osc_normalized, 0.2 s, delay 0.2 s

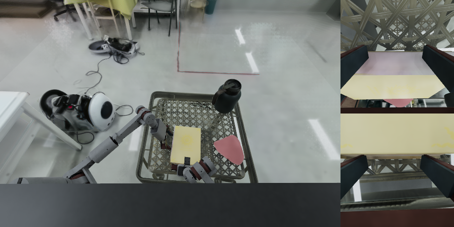R 334 -82 16, 36 -4 -93, -13 -99 0, 77. L 477 -7 15, -5 -42 -91, 99 -13 0, 78. Base. Head 0 55. Camera 113 -1 819, 58 0 -82, 0 -100 0

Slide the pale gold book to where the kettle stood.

[0.125, -0.081, -0.002, -0.001, 0.001, 0.004, -0.99, 0.120, -0.085, 0.002, -0.010, 0.000, -0.002, -1.00, 0.000, 0.000, 0.000, 0.000, 0.000]
